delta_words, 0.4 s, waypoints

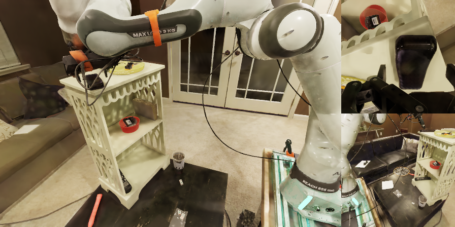R -294 193 600, -23 84 49, -89 2 -45, 88. Camera 963, -2 51 86, 100 3 0

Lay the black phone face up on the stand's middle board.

R left 3 down 20 away 10 tipnear 1 tipleft 1
